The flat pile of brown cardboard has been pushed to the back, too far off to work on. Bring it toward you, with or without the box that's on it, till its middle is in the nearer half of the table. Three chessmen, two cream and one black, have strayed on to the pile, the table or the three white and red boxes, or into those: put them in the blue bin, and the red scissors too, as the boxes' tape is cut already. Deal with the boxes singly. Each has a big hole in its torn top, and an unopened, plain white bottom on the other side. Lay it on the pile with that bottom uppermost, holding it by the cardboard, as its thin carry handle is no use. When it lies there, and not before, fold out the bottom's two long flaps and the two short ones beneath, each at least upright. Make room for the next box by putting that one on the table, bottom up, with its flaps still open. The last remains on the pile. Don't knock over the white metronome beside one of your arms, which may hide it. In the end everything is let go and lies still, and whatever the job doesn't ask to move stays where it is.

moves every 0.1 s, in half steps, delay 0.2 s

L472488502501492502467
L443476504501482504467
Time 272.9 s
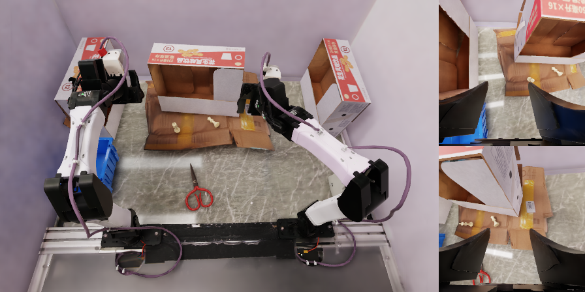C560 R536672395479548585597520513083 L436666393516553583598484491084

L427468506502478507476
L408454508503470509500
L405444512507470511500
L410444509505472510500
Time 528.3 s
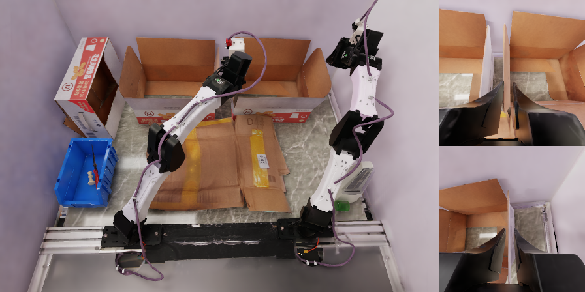C560 R620669452490549587597523498020 L524669426505533594599489498024

R448472399488490526500 L398476485488490526500
R441466397492492529500 L379484492484490533500
R440460401495492532500 L367476492484488533500
R442466400494494534500 L364468489486488533500
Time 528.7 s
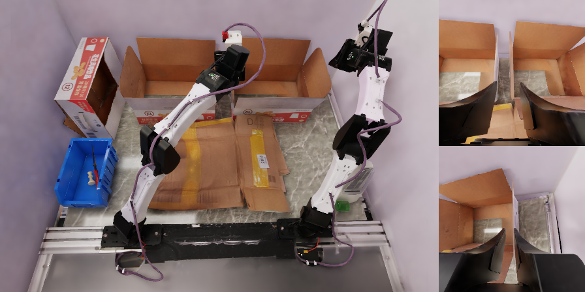C560 R617666441484553583595530499020 L518662422503535594600493500048

R459468427498496527500 L394458485493492525500
R459476427496496526480 L399446483495494524500
R455480426496496528480 L395442482495494526500
R446488413493494531487 L382448484492492529500
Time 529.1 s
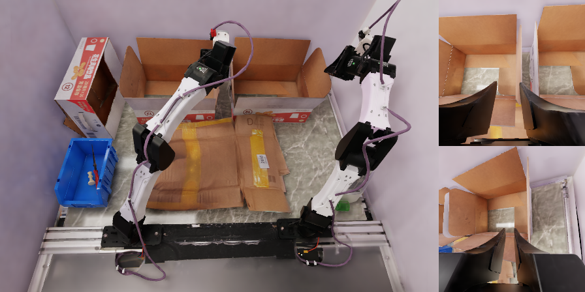C560 R609664429475554580590543499017 L503665423493543590600509504048

R458478429499496525500 L398450486495492524500
R458474429501496525500 L394454485495492524500
R455480426500494527500 L394456483494492527500
R448492416497494532500 L384454483492492529500
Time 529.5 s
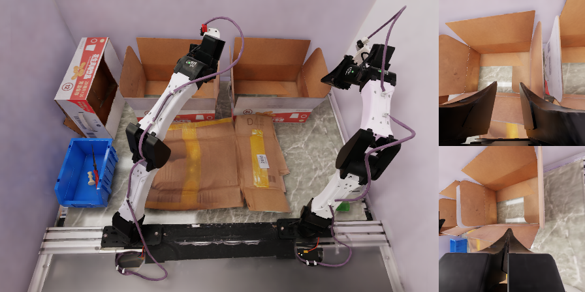C560 R603666419467555576584554498000 L491663423486546587598520505048

R459488434499494525500 L401458483493492525500
R459486436501494525500 L396460484493492525500
R457490435500494527500 L396458484494494527500
R448508420495494532500 L386464483491492531500
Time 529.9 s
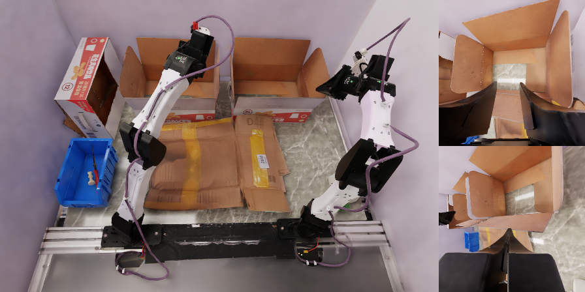C560 R596667409458554573576564496000 L479662423478549584595531506048

R459500436499496525500 L401464483493492525500
R455496439501494525500 L397464482492492527500
R455500439500494527500 L397466482490492528500
R449514426497494532500 L389464482488492532500
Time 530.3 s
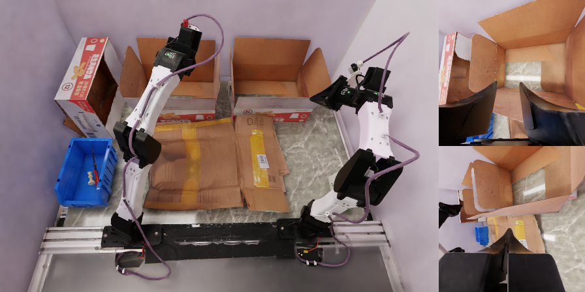C560 R590670399451551570568573494000 L467662423471550581590542507048

R459508440498494527500 L404464480490492526500
R459504440499494525500 L401464481492492527500
R457506439500494527500 L401464481492492529500
R449520426497494530500 L390464484488492532500
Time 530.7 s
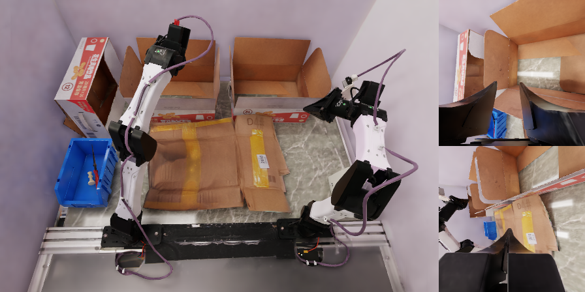C560 R583674390443548567558581492000 L454662424463552577585553506048

R459514440498494527500 L405464484493492525500
R459508442498494527500 L402466486492492527500
R456510443498494527500 L402470486492492529500
R448526428495492532500 L394474485490492533500
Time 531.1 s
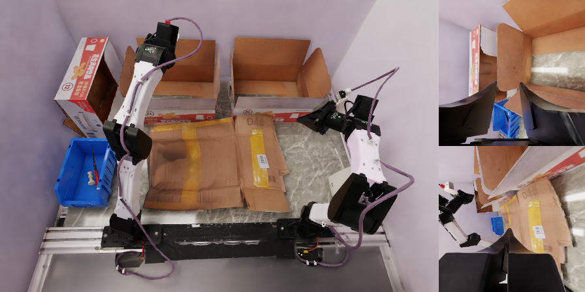C560 R577677381437543565548587489000 L442661423455552573578563504048

R459516442496494526500 L410470486495492526500
R473500465501494517500 L406464485496492526500
R487490486505496510500 L406460487498492527500
R490494491505496506500 L401468488495492530500
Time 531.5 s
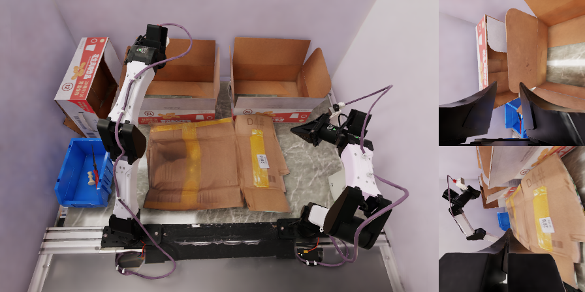C560 R571681373432537563537592486000 L430664423447552567569572499048

R491498489503496505500 L412468487496492526500
R491500489 L420466487499492525500
R493500489 L433466487500494521500
R496498493 L439466486501494519500
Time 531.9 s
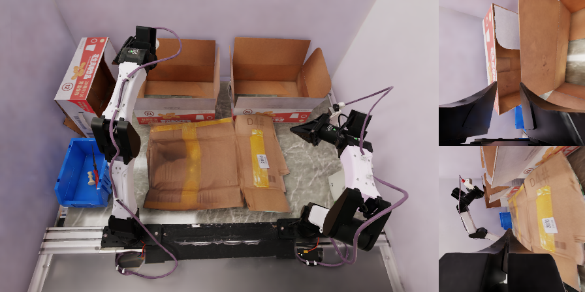C560 R571680372430535563535593487000 L418665424440549563561580496048

R497498495 L442464485503494518500
L446464484504494516500
L455466483504494514500
L459462482505494512500
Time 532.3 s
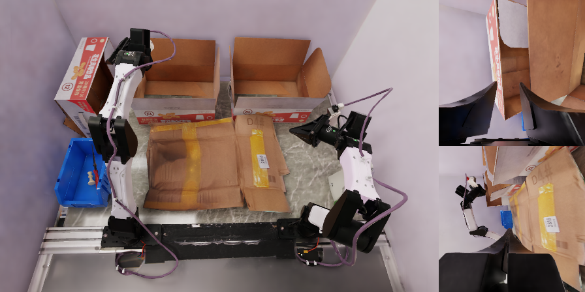C560 R570680371429533562534593489000 L412667424436546561554584493048

L461462482505494510500
L462462480505494510500
L460464480505494510500
L465466477506494508500
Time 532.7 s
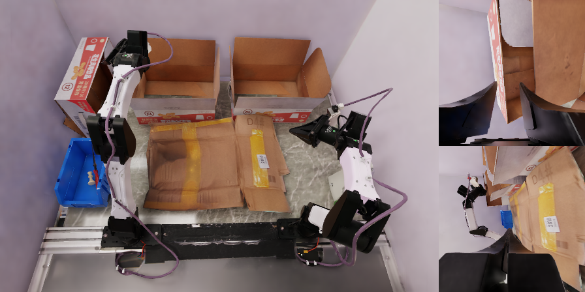C560 R570680371429533562534593489000 L408667425434545560551586492048

L471464479507494506500
L477460479507494504500
L481458480508494502500
L481460480508494502500
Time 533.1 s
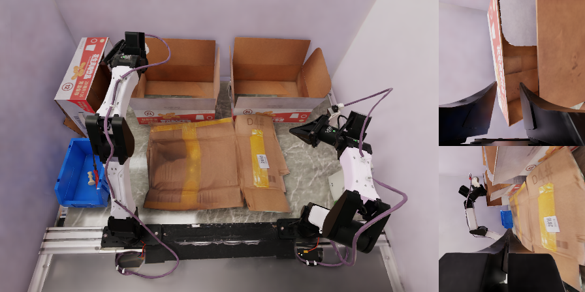C560 R570680371429533562534593489000 L406668425432544559549587491048

L481460480508494502500
L483460480508496502500
L486468483506496502500
L495482490
hold
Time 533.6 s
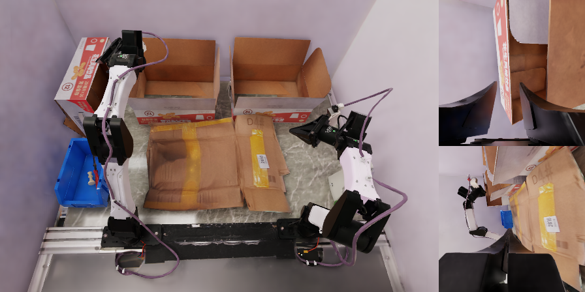C560 R570680371429533562534593489000 L404664423431541559548588495048

L502518507
L504520507
L504518507
L502518507
L502518507
L502518507
L502518507
L503516505
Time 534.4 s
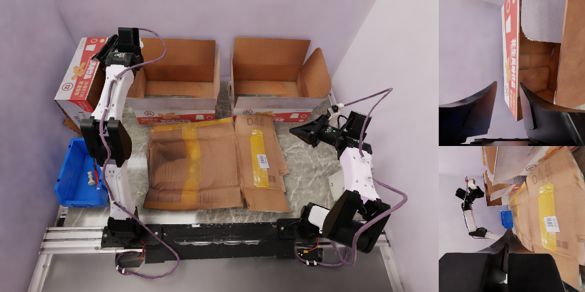C560 R570680371429533562534593489000 L403661422430540559548588497048

L503508503
hold
hold
hold
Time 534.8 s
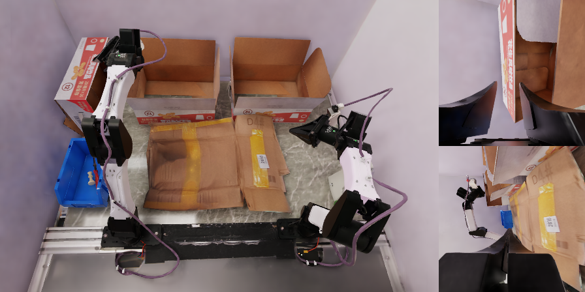C560 R570680371429533562534593489000 L403663422430541559548588496048

L484514504502500507500
L465526506503500511500
L447530511503500520500
L430500511510498524500
L440460512519498520500
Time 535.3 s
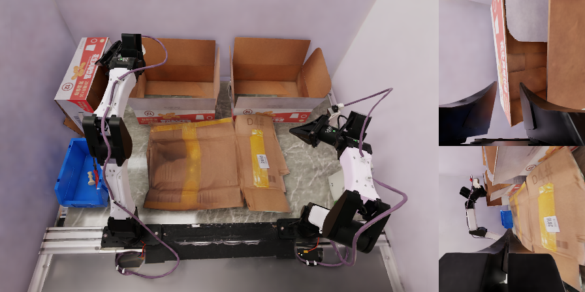C560 R570680371429533562534593489000 L402670423430542557545589491048

L450448512521500521500
L459452511519500520500
L462462508515500519500
L468464503513498514500
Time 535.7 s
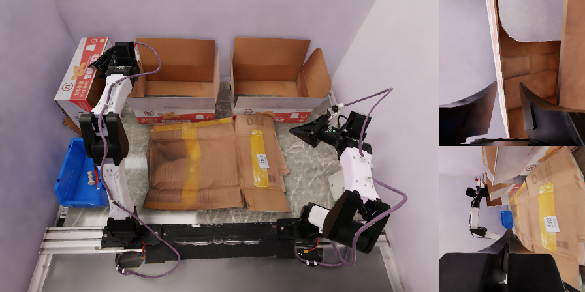C560 R570680371429533562534593489000 L394673425426535558537592491048

L468464501513498514500
L472470502511498512500
L473478500509498511500
L471482500507498511500
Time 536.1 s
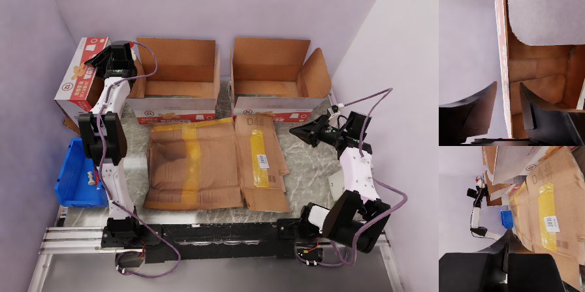C560 R570680371429533562534593489000 L390671427425529559531595494048

L470488502505498510500
L472492502505498510500
L479494502504498507500
L485500502503500505500
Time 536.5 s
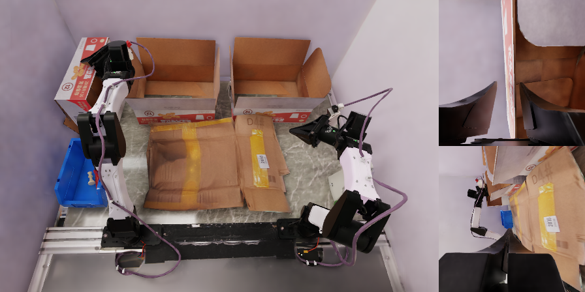C560 R570680371429533562534593488000 L387669427423524560527596495048

L489504501503500503460
L489504501503500503460
L490504499504500501464
L491492502506500502493
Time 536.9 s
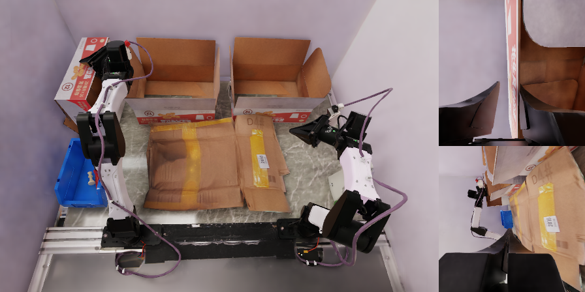C560 R570680371429534562534593488000 L386669427423523559525597495022

L494492500
hold
hold
L500496500
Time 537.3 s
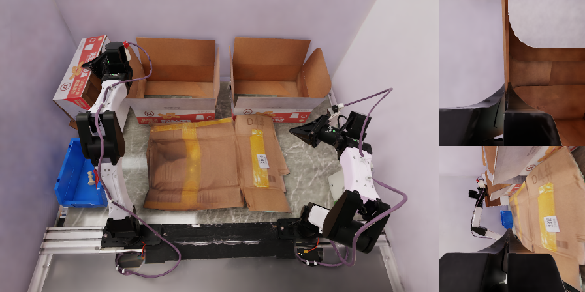C560 R570680371429534562534593488000 L384670427422521559524597496003

L500496500
L501496498
L501496498
L501496498
L501496498
L501496498
L501496498
L501496498
L501496498
L501496498
L501496498
L501496498
L501496498
L501460498500500508498
L501424498500500515498
L501388498501500523498
L499356496502498528498
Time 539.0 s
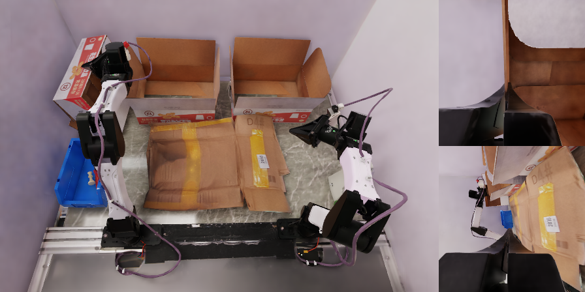C560 R570680371429534562534593488000 L384670428423521560523597496003

L496320484509496526498
L497342482515494519498
L496336470516492515498
L496336449513490512498
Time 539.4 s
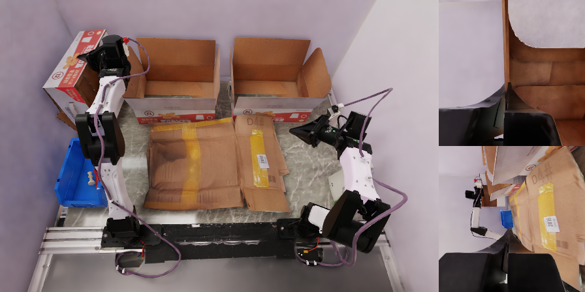C560 R570680371429534562534593488000 L384658429422517561514599491003

L498358451512492510498
L498338435516490511498
L498370443516492509498
L501350427516492509498
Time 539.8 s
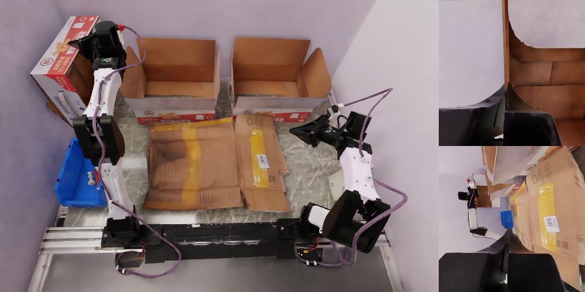C560 R570680371429534562534593488000 L384644427422513561509599491003

L500372435517492507498
L502348417519494508498
L501368427519494506498
L508352411519498506498
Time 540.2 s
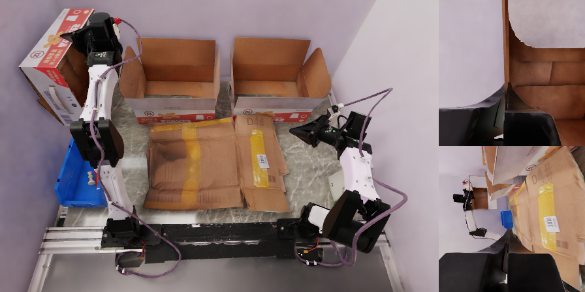C560 R570680371429534562534593488000 L384634423421511560507599490003

L508376425519498506498
L514364410517502505498
L534358398517510505498
L534380414515510505498
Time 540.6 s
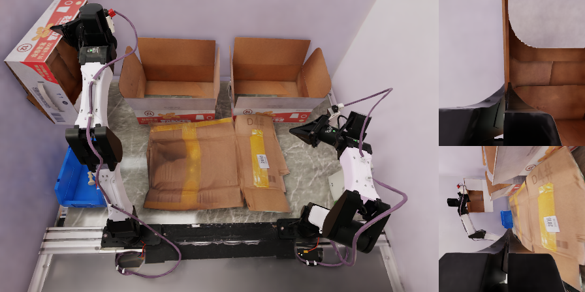C560 R570680371429534562534593488000 L384622415421509560505599491003

L552374403518518503498
L567394413516522503498
L584420427510528501498
L591440439506532502498
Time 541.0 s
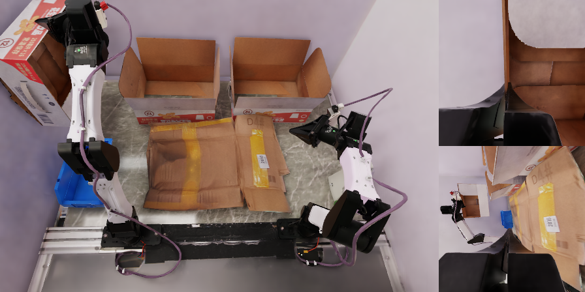C560 R570680371429534562534593488000 L387608402423506563503600494003

L570460460506526502498
L567468465504526501498
L571472465504526499498
L585470460504530499498
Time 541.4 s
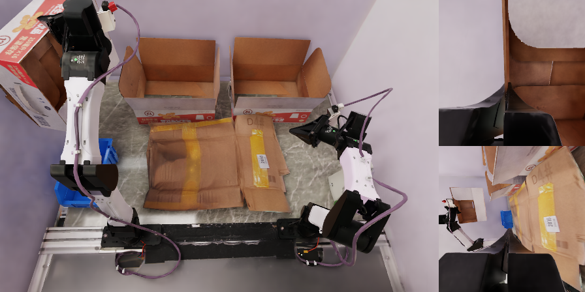C560 R570680371429534562534593488000 L398600392431505572502600495003

L573468463507526498498
L571464456509526498498
L571468456509524497498
L584476456507528498498
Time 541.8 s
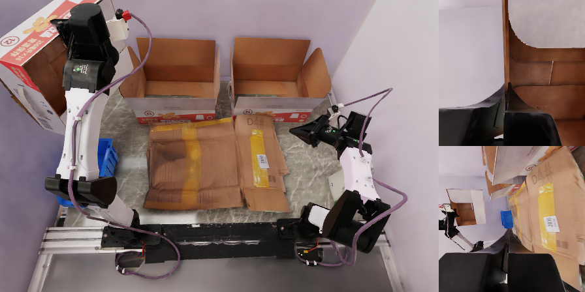C560 R570680371429534562534593488000 L408598387441507581501600493003

L573478465507524498498
L569478464507522496498
L570478462507522496498
L581480459506526495498
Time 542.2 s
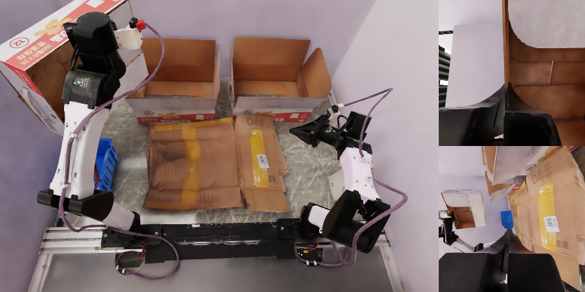C560 R570680371429534562534593488000 L419596381453507588500600492003

L570482467507522496498
L564482460508518494498
L562484460506516493498
L576486456506520493498
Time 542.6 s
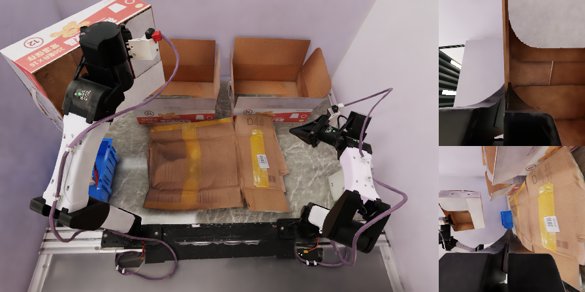C560 R570680371429534562534593488000 L431594376467507594499600492003

L563486464506518493498
L559484463507516492498
L557486461505516491498
L573490457505520491498
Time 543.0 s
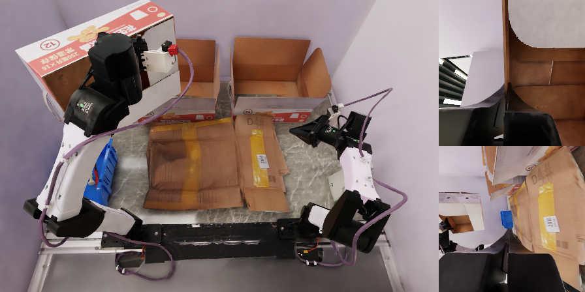C560 R570680371429534562534593488000 L443594371480507598497600492003

L562488466505516491498
L556488464505516489498
L556490464505514489498
L569492458505520489498
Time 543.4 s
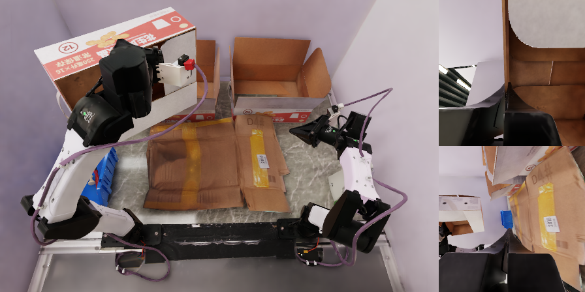C560 R570680371429534562534593488000 L455594366493509599496600491003

L558492465505516489498
L558502471503516488498
L559510476503516488498
L575516472503520488498
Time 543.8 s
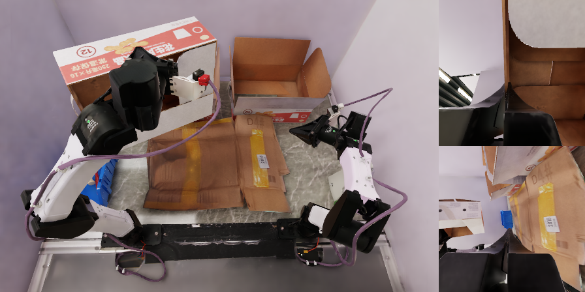C560 R570680371429534562534593488000 L465595360506509599495600492003

L565506477504518487498
L561510485505516483498
L559516490506516481498
L574534490503522482498
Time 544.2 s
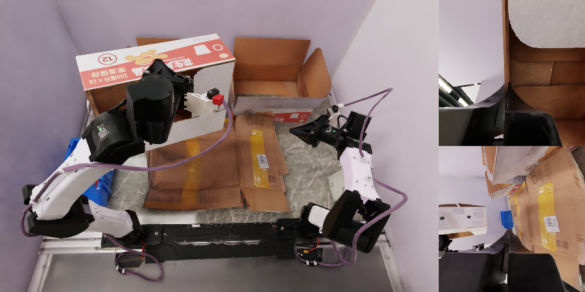C560 R570680371429534562534593488000 L475600356518511598492599490003

L565520490505520483498
L566520496506520479498
L563522500507520477498
L566534503505522476498
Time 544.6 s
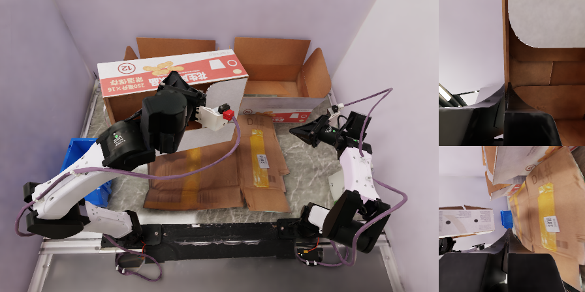C560 R570680371429534562534593488000 L484608356526513596490599489003

L556520500506520479498
L557518504507520477498
L557520506507520477498
L560530509507520477498
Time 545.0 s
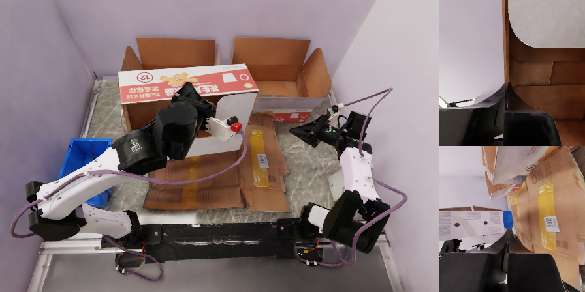C560 R570680371429534562534593488000 L491618357533515593489599488003

L550516508506516479498
L549516512507516477498
L547516516509516476498
L551530524509516478498
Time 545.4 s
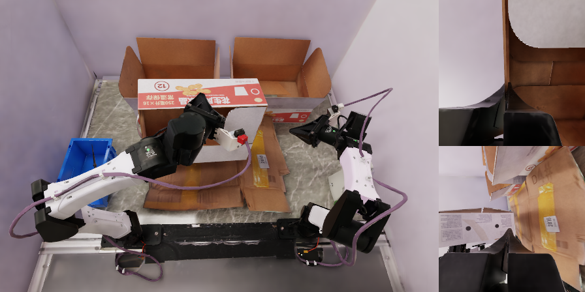C560 R570680371429534562534593488000 L499629358542516589488599488003

L542518519508514479498
L544514519509514478498
L546514520511514478498
L550528523510514480498
